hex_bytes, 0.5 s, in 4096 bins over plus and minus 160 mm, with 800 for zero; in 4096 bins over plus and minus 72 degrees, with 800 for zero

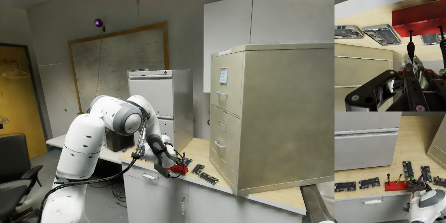R 84 596 1023, 67 51 53, -60 -3 80, 11. Camera 669, -1 23 97, 100 4 0

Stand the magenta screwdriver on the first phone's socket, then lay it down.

6987FB70B7FF7FC7FAFFF
